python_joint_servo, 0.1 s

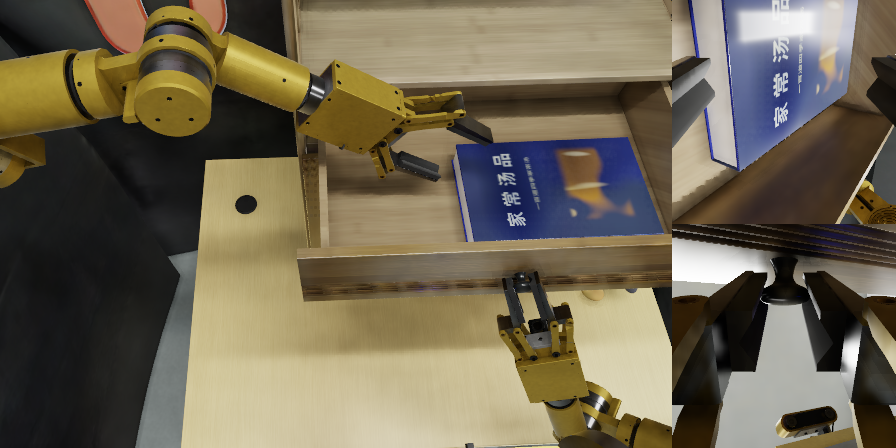R joints -110 56 52 -91 20 -90 123, 228 -244 632, 41 40 82, -3 90 -43, 19. L joints -18 85 1 -75 -113 40 -85, 393 -179 684, 0 -83 -56, 2 -56 83, 79. Camera 6 -2 1251, 46 -2 -89, -4 -100 0
right.servo_j([-1.915, 0.977, 0.911, -1.586, 0.347, -1.570, 2.145])
right.gripper.move(0.019)
left.servo_j([-0.322, 1.484, 0.023, -1.304, -1.964, 0.701, -1.480])
left.gripper.move(0.079)

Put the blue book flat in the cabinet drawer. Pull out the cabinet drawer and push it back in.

right.gripper.move(0.000)
left.servo_j([-0.406, 1.474, -0.046, -1.251, -2.031, 0.811, -1.458])
left.gripper.move(0.080)
